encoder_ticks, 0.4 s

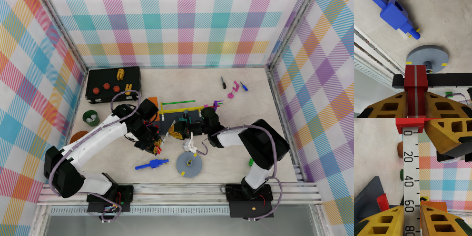R joints 35 99 36 47 -57 -99, 237 32 142, -4 99 -16, 6 16 99, 15. L joints -40 79 68 -71 22 -104, 154 93 165, -15 -37 -92, 89 -46 4, 14. Camera -163 1 960, 50 1 -87, -1 -100 -1
2446,3170,2452,2588,1403,917,15,1590,2943,2823,1237,2300,863,14

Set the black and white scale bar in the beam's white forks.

2446,3170,2452,2588,1407,917,0,1599,2981,2859,1224,2305,873,12
